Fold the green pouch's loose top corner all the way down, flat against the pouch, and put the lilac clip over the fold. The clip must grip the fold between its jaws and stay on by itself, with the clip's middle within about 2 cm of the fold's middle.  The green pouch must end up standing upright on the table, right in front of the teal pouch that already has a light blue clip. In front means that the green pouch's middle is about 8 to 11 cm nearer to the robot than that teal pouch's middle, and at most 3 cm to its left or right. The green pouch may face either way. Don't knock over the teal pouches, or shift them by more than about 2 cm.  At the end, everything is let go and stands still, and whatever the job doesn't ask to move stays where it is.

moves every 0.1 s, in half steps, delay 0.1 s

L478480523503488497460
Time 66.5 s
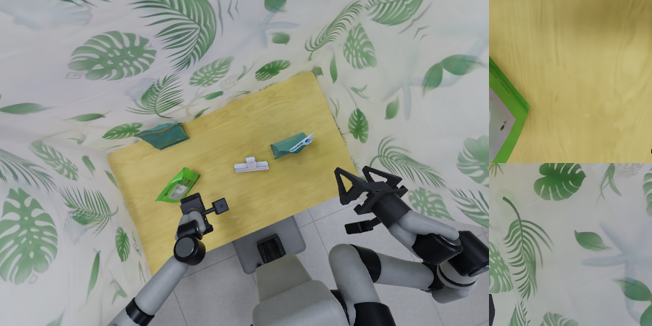C587 R559629252467563570409458495089e627655178 L458704214502600499538498407089e427616145

L453458547506474495460
L438454557507468497460
L444466545505470498476
L460480533504478498492
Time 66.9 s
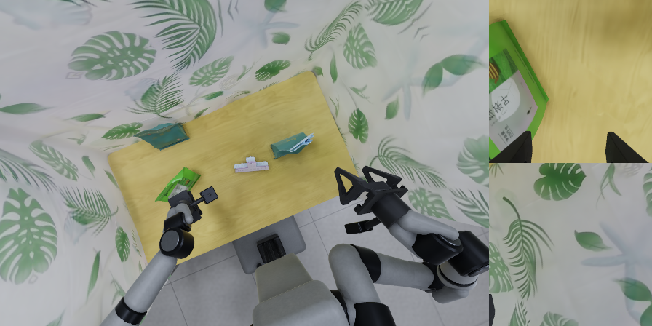C587 R559629252467563570409458495089e627655178 L453697222505600503549500413039e427615145

L461484540505478498500e501494517
L455488547507474497500e501498522
L457484541509480500500
L463484541509482500500
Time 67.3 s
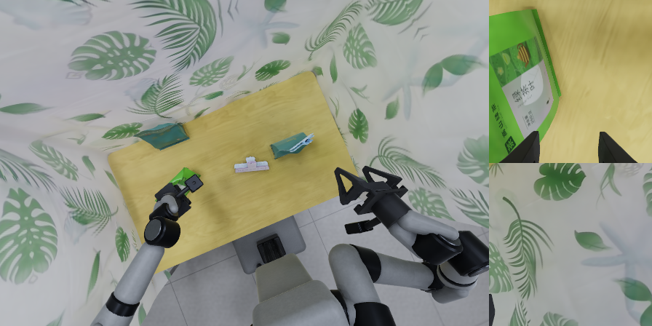C587 R559629252467563570409458495089e627655178 L444694230508599507565500424031e426616149

L464492536505480498500
L458492539506478499500
L479498521502486499500
L483502516502490499500
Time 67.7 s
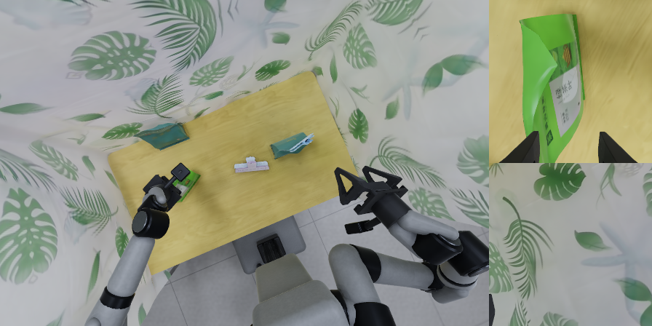C587 R559629252467563570409458495089e627655178 L437692237507599512573503432031e426617151

L480500520504490498500
L476498520504488500500
L482498515503490501500
L485498511502492499500
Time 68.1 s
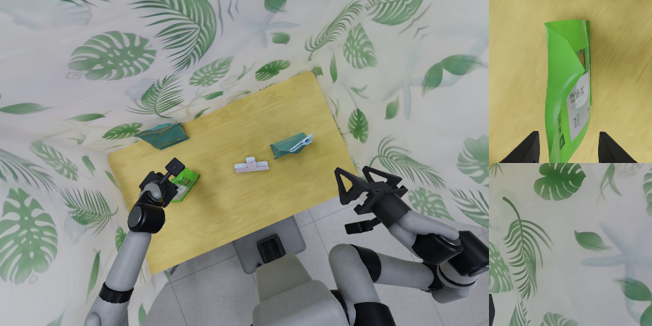C587 R559629252467563570409458495089e627655178 L435692240508599514577503436031e426619153

L485498511502492499500
L484498509503494501500
L487500510501494502500
L487498510501494502500
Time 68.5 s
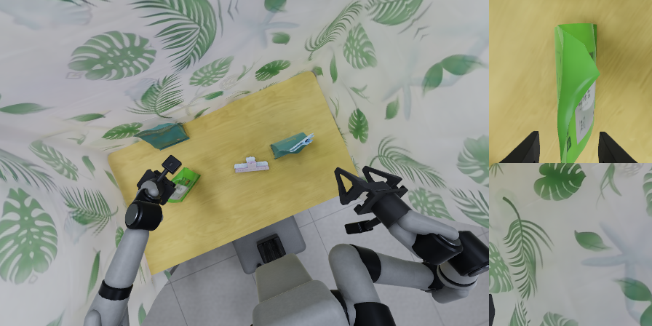C587 R559629252467563570409458495089e627655178 L433692242508598516580503439031e426620154

L487496510503494501500
L490496507
L490500502
L493502499
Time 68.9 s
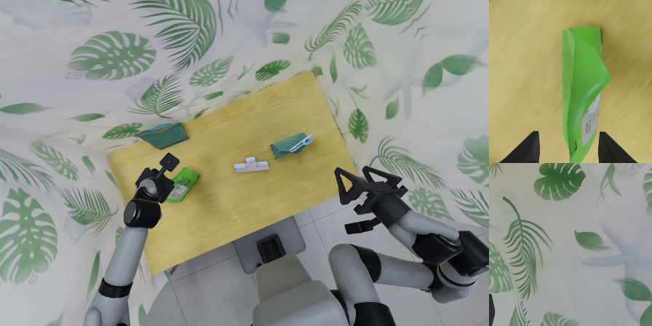C587 R559629252467563570409458495089e627655178 L432691243507598517581504441031e426621155

L494500501
L494500501
L494498501
L496498500
hold
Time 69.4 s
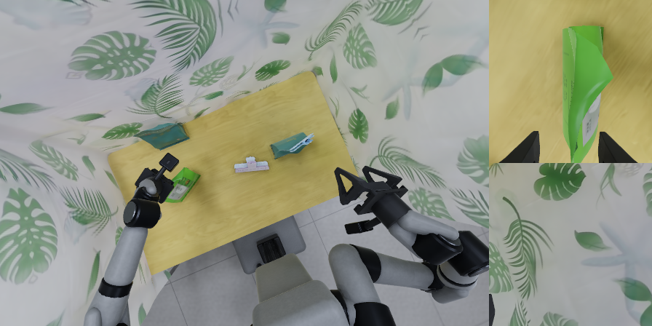C587 R559629252467563570409458495089e627655178 L431692243507598517581504442031e426621155

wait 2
L505528502
L512554503
L517558499
L515550500
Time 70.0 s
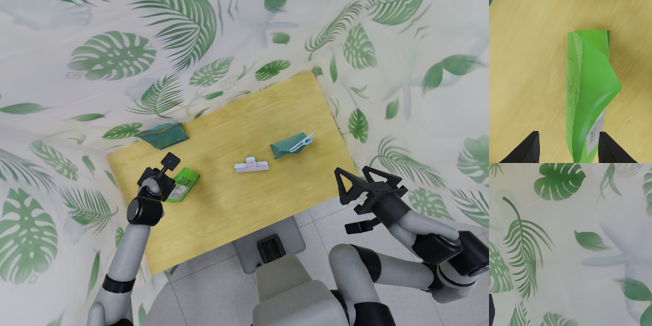C587 R559629252467563570409458495089e627655178 L432697244506598518582505443031e426624156

L508542503
L506528504
L507528501
L503528503
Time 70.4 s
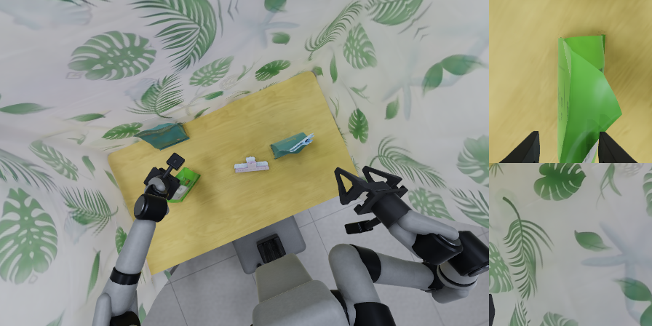C587 R559629252467563570409458495089e627655178 L433702245507598517582504443031e426628158

L505530502
L506522499
L504518500
L503516501
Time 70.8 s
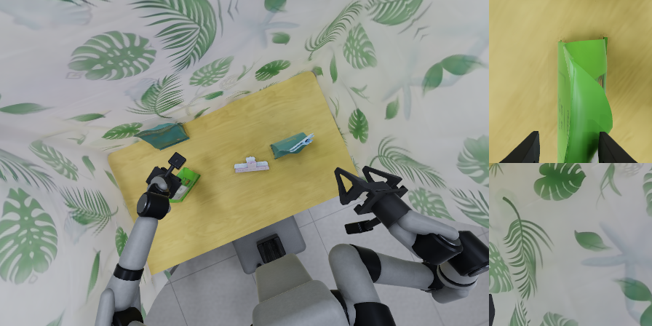C587 R559629252467563570409458495089e627655178 L433706245507598517582504443031e427631159

L503518501
L503518501
L503518501
L503516501
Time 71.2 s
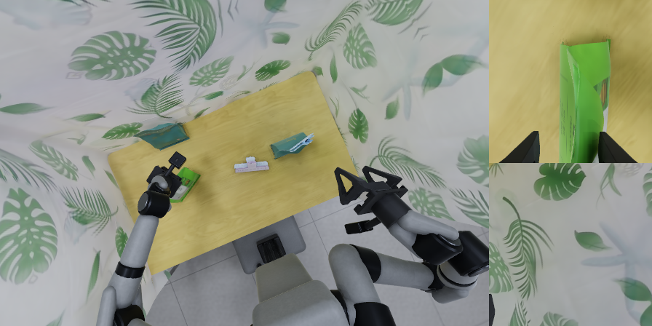C587 R559629252467563570409458495089e627655178 L433708246507598517582504443031e427632159

L503514501
L502510499
L504506498
L504506498
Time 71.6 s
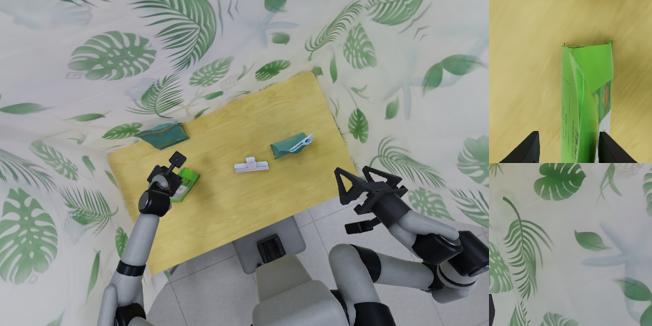C587 R559629252467563570409458495089e627655178 L433710247507598517582504443031e427633160

L503506497
L503506497
L504504498
hold
hold
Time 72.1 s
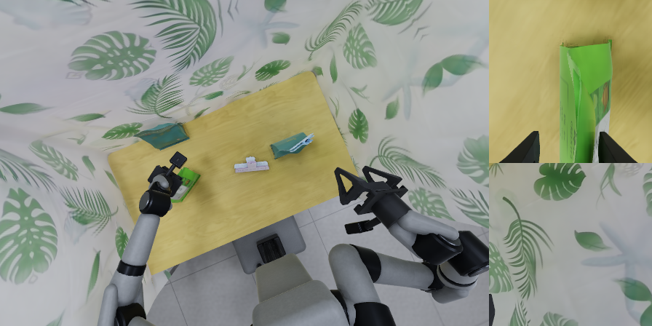C587 R559629252467563570409458495089e627655178 L433710246507598517582504443031e427633160

hold
L502500499500500500469
L502500499500500500469
L502500499500500500483
hold
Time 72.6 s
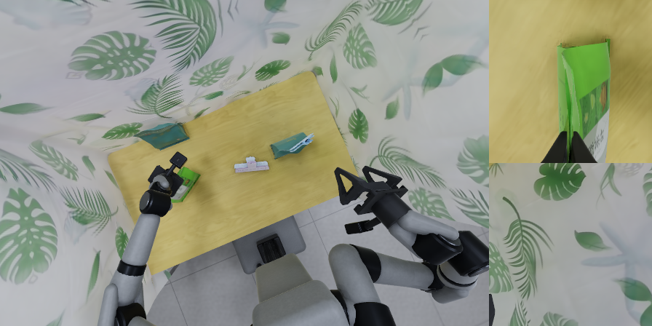C587 R559629252467563570409458495089e627655178 L433711246507598517582504443002e427633160

hold
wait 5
R498482501 L508474499
R494464501 L518448496500502500499
R495456502 L544450495500510500499
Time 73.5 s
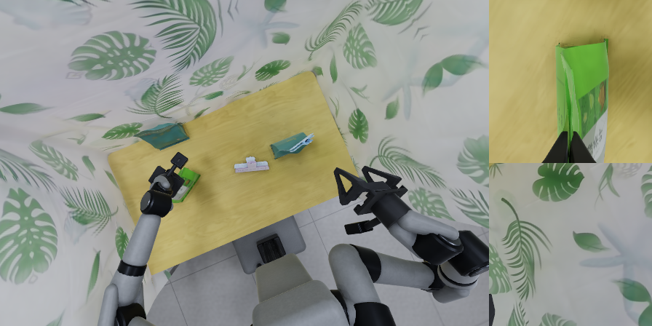C587 R558628252466563570409458494089e627654179 L434710246507598517582504443001e427633160

R494456501e500484544 L559460500503516501499
R496468502e499490536 L556478497502514499499
R496468502 L558488493500514500499
R496470500 L561486494501514502499
